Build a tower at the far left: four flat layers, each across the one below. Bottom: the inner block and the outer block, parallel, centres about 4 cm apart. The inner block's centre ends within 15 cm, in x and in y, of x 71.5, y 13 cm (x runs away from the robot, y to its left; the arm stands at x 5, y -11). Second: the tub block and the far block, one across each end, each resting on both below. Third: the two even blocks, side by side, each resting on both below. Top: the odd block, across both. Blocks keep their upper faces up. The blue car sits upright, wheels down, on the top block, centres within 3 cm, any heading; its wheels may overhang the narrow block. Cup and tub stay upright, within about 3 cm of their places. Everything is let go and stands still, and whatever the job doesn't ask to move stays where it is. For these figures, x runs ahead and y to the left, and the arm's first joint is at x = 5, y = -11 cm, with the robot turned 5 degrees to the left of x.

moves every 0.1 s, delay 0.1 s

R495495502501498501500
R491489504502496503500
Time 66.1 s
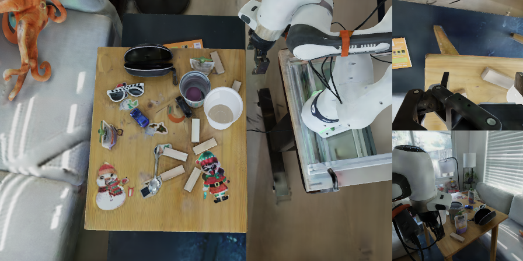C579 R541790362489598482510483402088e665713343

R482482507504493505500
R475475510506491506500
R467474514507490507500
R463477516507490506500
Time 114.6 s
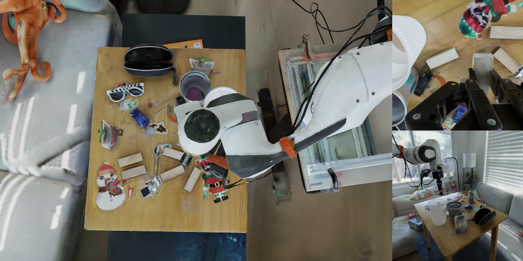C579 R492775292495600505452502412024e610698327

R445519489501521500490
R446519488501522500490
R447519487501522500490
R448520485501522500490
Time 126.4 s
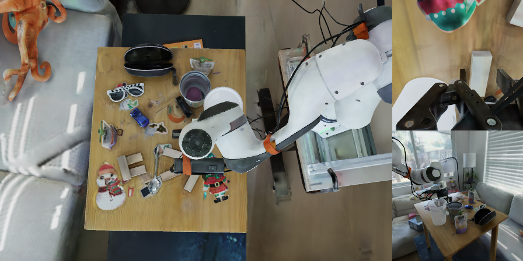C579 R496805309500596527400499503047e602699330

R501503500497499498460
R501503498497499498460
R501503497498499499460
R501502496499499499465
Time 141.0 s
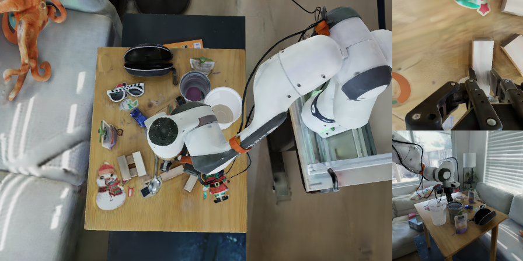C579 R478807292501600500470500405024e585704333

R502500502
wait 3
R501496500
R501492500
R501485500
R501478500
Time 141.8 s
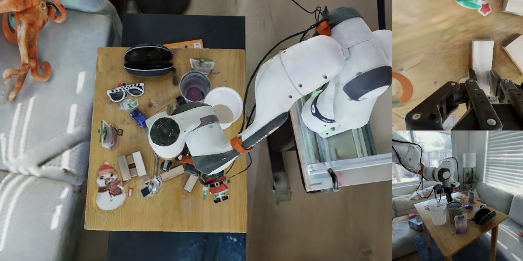C579 R478806292500600500469500405024e585704333

R497470497500495499490
R493464494499490499490
R484461489499485498490
R476462486499482498490
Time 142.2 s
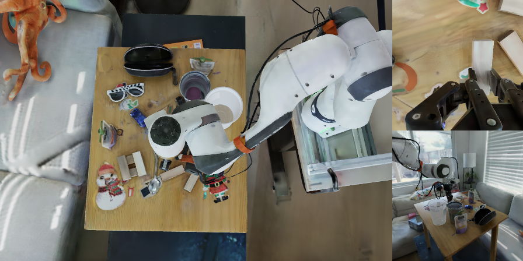C579 R477798292498600502474501403024e587703333

R468467483499481497490
R462473480499481496490
R456482478498481496490
R452487476498480496490
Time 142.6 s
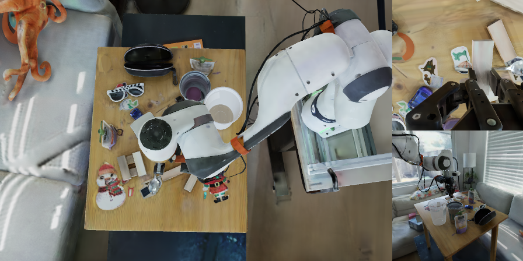C579 R469787288497600503490503400024e581706332

R449495476497480495490
R448499476497480495490
R449508476497480495490
R452513479498482496490
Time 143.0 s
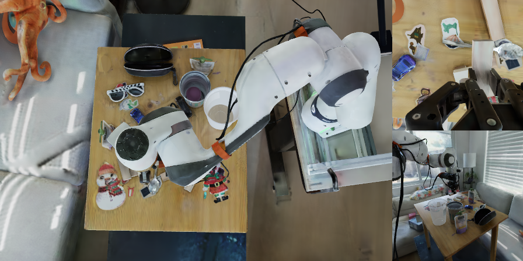C579 R457785282497600503509503400024e569713331

R462514484498485496490
R470517489498487496490
R477517493498488497490
R481516496498489497490
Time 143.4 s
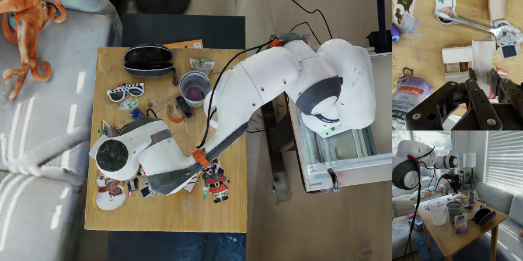C579 R449790277498600502521502402024e559722328

R486512498498492497490
R490511500498494497490
R493510501498496498490
R494510502499497498490
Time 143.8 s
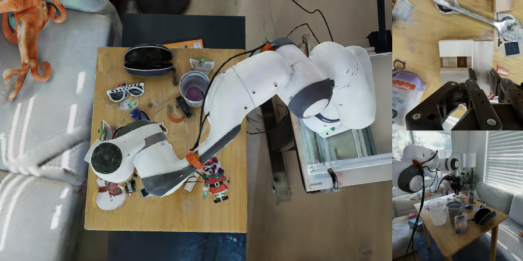C579 R447793276499600501526502403024e556725327

R494509502499497498490
R494510502499497499490
R494511502499497499490
R494511502498498499490
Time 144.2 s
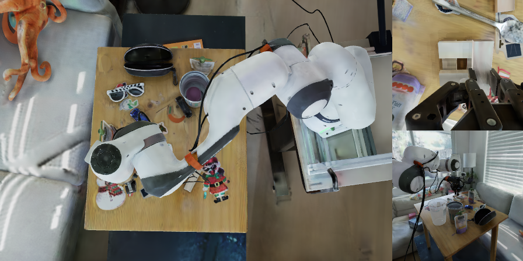C579 R447795276500600502527502404024e556726327

R493510502498498499490
R493509502498498499490
R493507502498498500490
R493505501498497500490
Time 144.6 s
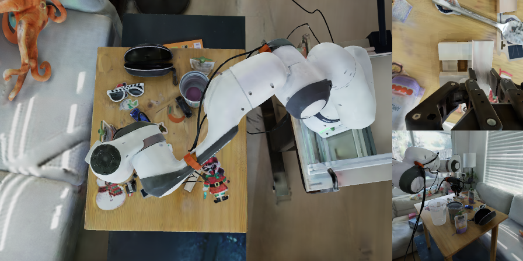C579 R447797277500600502526502404024e555726327

R494505501498497500490
R494504501498497500490
R494504501
R495504501
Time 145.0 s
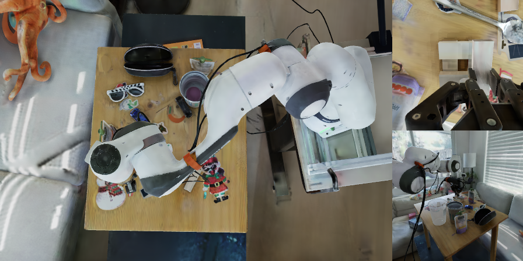C579 R446797277500600502527502404024e555726327

R496503501
R497501500
hold
R499498499
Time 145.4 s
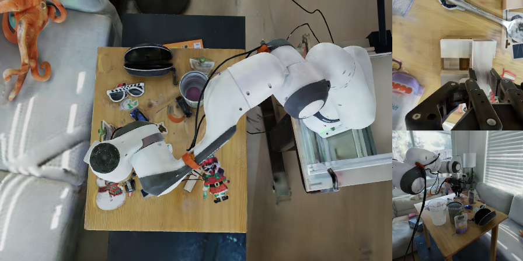C579 R445799277500600501529501404024e555727327

R500498498
R501499498
R502500498
R502500498
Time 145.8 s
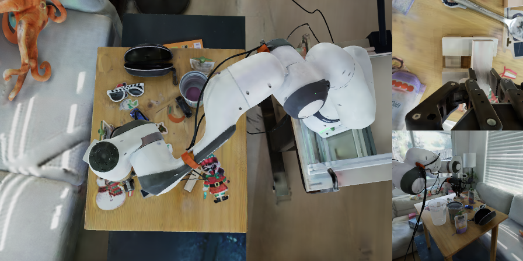C579 R445798278499600501529501404024e554727328

R502500498
hold
hold
hold
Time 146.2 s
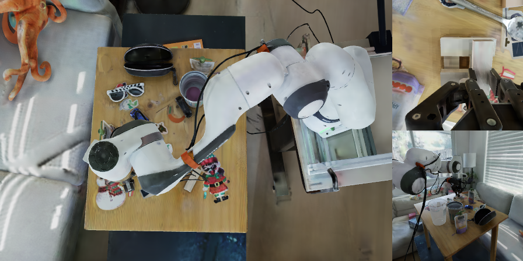C579 R445798277500600500529500404024e554727328

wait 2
R501502500
R501505500
R501506500
R501506500
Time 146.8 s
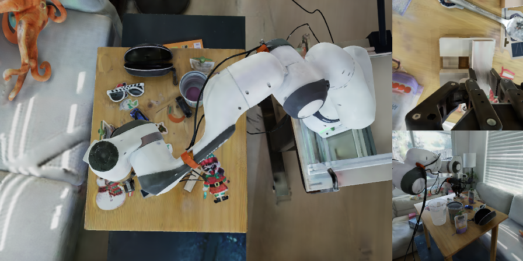C579 R445799277500600500529500404024e554727328

R501504500
R500502500
R500501500500501500523
R500501500500501500523
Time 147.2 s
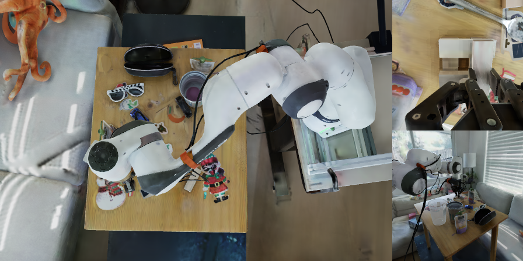C579 R445800277501600500529500404024e554728328

R500501500500501500523
R500500501500501500516
R500496501500501500507
R500492501
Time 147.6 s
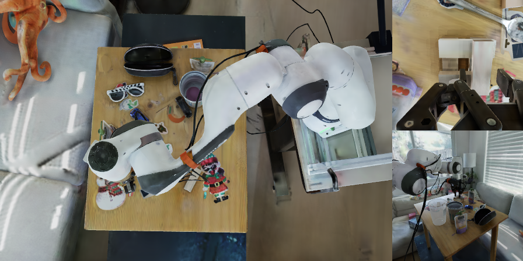C579 R445800277501600500529500404047e554728328

R500485501
R501479501
R507472501501499501500
R515466501500497502500
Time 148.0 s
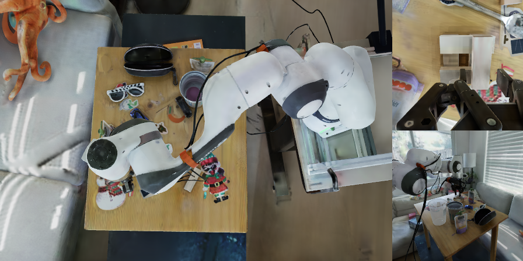C579 R444796277499600498528499404047e555726328

R528465502501496503500
R539467505501496503500
R547475509502496503500
R552482511502496503500
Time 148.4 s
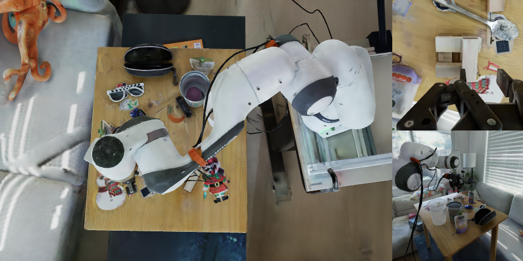C579 R449787274497600496531497405047e560721329

R555492513502497503500
R556499514502497503500
R556506514502498503500
R553511514502498504500
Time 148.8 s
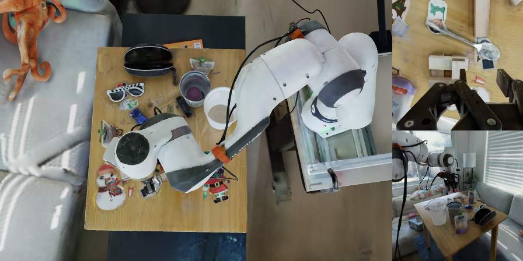C579 R461784274495600495534496406047e572711331

R541510514503498504500
R535512513503498504500
R530512512502498504500
R526512510501498504500
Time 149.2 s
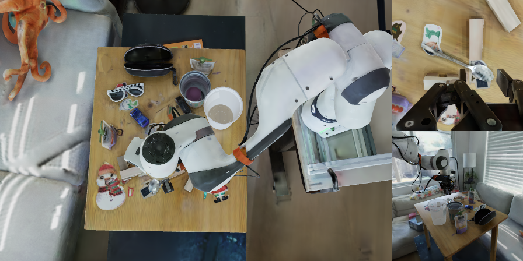C579 R472788275493600495535498407047e583705331

R523511509501498503500
R517506509501498503500
R513505508501498503500
R510504507501498504500
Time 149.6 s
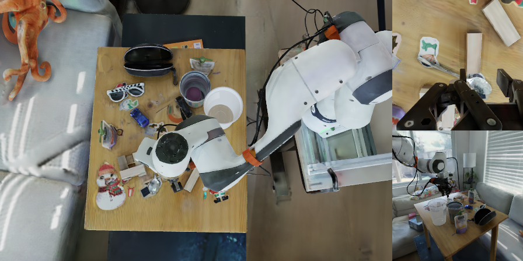C579 R477792276492600495537498407047e588703330

R509505506500498504500
R509506505500498503500
R509506506501498503500
R508505506501498503500
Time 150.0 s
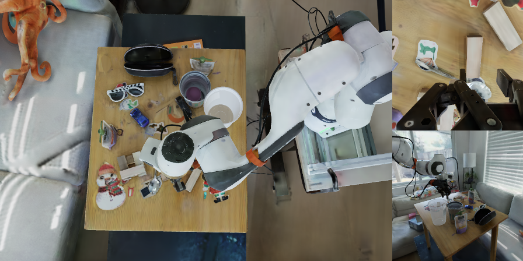C579 R478795276490599494538498407047e590702330

R507502505501498503500
R506499505501498503500
R505496505
R505495505
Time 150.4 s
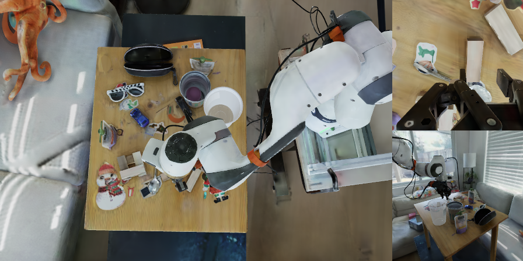C579 R478796276489599494539499408047e591702330

R504495505
R504496505
R504497504
R503498503
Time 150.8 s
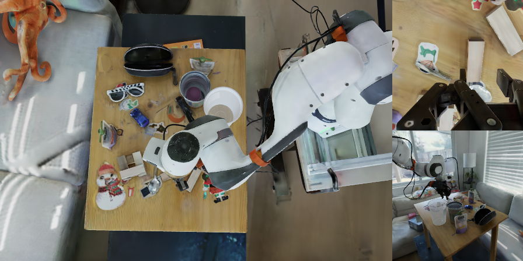C579 R479795277488599495539500408047e592701330

R502499501
hold
hold
hold
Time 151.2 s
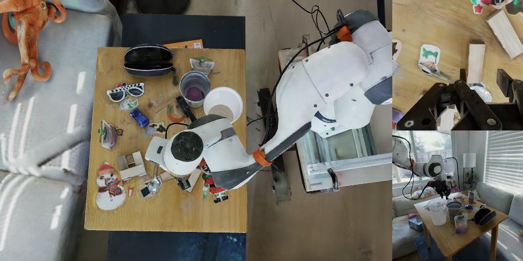C579 R480795277487599495540501408047e594701330

hold
R498508499
R496516499
R496521499
R494524498
R494523498
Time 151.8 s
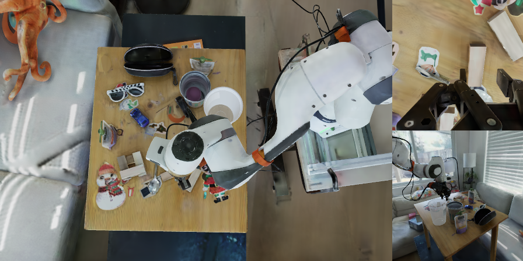C579 R480798277487599494540500408047e593701330

R493521498
R493517499
R493515500
R493512500
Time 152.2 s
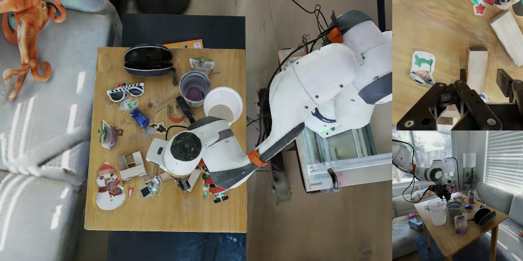C579 R480803276488599493540498408047e591702330

R493511500
R494508500
R494507500
R494505501
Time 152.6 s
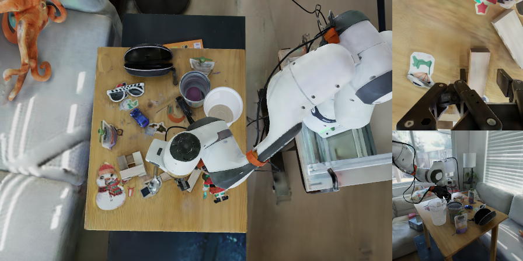C579 R479805276488599493540498408047e590702331

R494505501
R495504501502501500460
R495504501502501500460
R495504500501502500460
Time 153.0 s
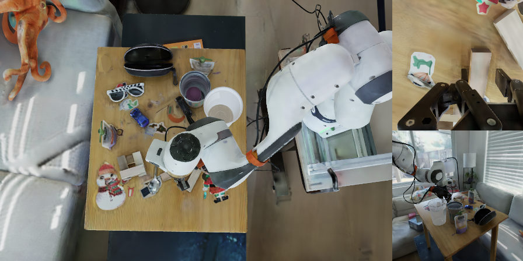C579 R479806277488599494541499409034e589702331

R495502499501502500465
R496500498500501500475
R498500497500501500476
R499500498500500499476
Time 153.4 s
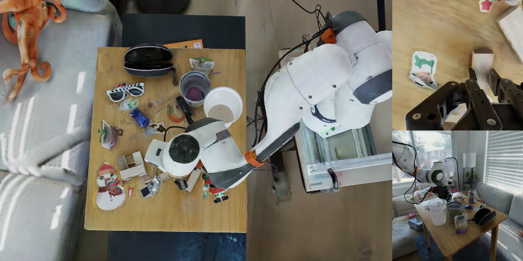C579 R478806277487599494539500408024e588703331

R500500499500500499476
hold
hold
R502501501
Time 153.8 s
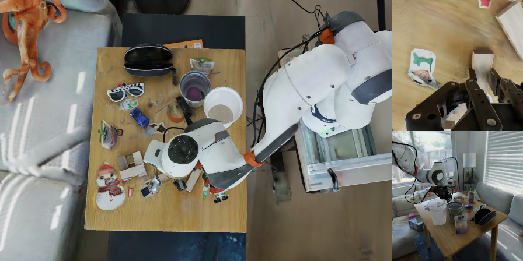C579 R477806276487599494539500408024e587703331

R502500501
R502496501
R502492501
R502486501
R502479500
R497471502500501500490
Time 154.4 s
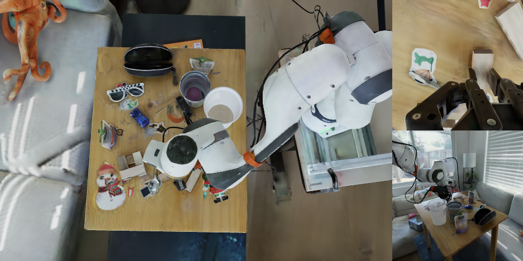C579 R477805276488599495539500408024e587703331

R494464503500502500490
R486461507500503500490
R480460509500503500490
R473464511499503500490
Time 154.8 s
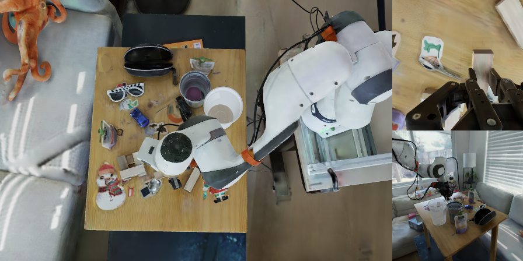C579 R473795278488599496537501407024e587703331

R468469511
R462478511499502500490
R458483511
R456491511500501499490
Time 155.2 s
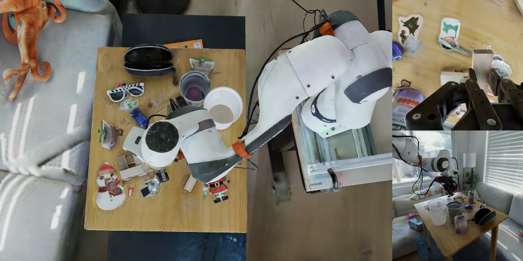C579 R465787282487599496534501406024e583705332

R454495511
R454503509499501499490
R457508508499502499490
R467507504
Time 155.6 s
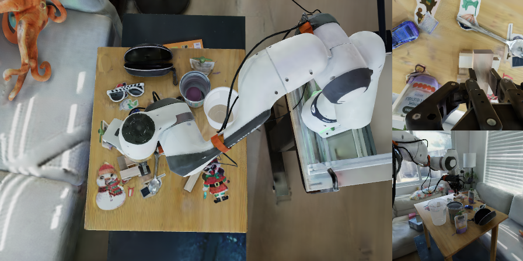C579 R453787287487599496532501405024e574710333

R476510502499502500490
R483510500
R487509500500502500490
R490504499
